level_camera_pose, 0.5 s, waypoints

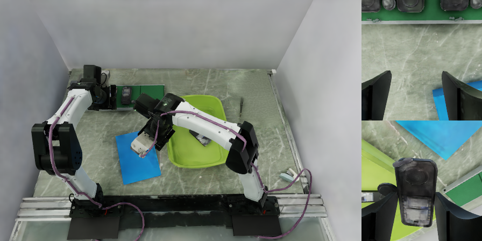R -65 781 429, -25 97 5, -81 -23 53, 47. L -308 818 577, -3 86 52, 100 1 4, 67. Camera 942, 2 85 53, 100 -2 0
R484695357475597505419477553047 L423705394497586552600501504067

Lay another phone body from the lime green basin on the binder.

R463721346495599484400497507031 L423705393498584554600500504068
